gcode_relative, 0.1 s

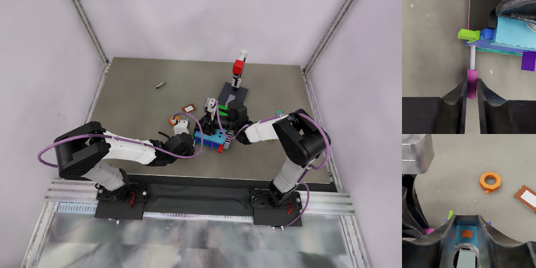R 278 20 101, 20 95 -25, 98 -21 -3, 27. L 199 45 30, 67 -34 -66, -15 -93 33, 14. Camera -192 -1 869, 49 1 -87, 4 -100 2

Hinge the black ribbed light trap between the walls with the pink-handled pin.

T1 G91 G1 X0.4 Y-0.1 Z-0.1 A0.2 B0.0 C0.0 S23.4
T2 G91 G1 X2.9 Y-0.3 Z0.0 A0.0 B0.2 C-0.2 S10.5
